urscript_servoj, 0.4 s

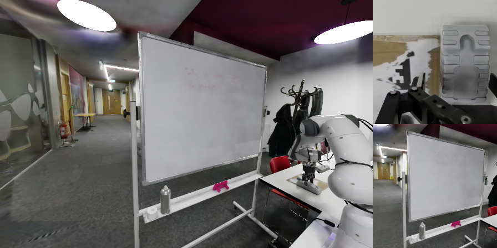R joints -38 41 -22 -105 12 138 -61, 306 -544 36, -13 0 -99, 7 100 -1, 88. Camera -37 808 639, 86 -50 -14, -50 -87 4
servoj([-0.6616, 0.7138, -0.3871, -1.8324, 0.2044, 2.4169, -1.0676])
rq_move(0)

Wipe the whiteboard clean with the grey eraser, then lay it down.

servoj([-0.6754, 0.7631, -0.3724, -1.7948, 0.2209, 2.4297, -1.0588])
